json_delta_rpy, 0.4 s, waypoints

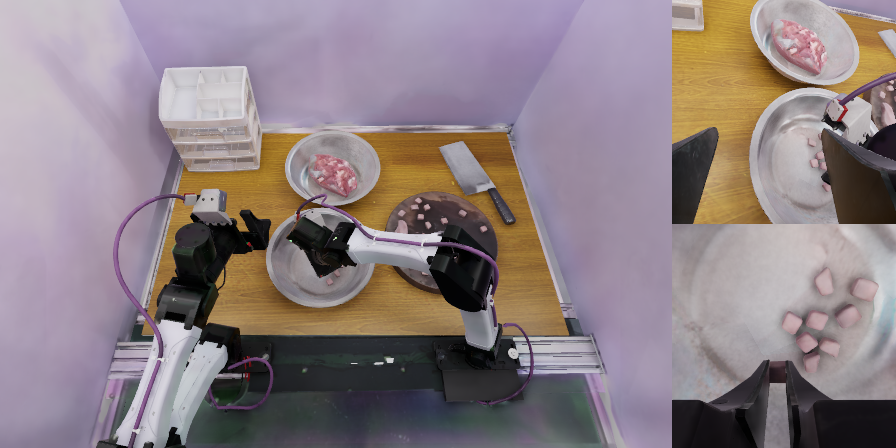R 222 75 56, 39 23 -89, 52 -86 1, 12. L 250 236 247, 94 -25 -25, -17 -94 30, 86. Camera -169 45 965, 50 -1 -87, -1 -100 0

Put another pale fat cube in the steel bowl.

{"right": {"position": {"x": 1.1, "y": -0.1, "z": 0.1}, "rotation": {"roll": -0.2, "pitch": -0.4, "yaw": -0.6}, "grip": 0.00}, "left": {"position": {"x": 0.0, "y": -0.1, "z": 0.1}, "rotation": {"roll": 0.0, "pitch": -0.1, "yaw": 0.0}}}
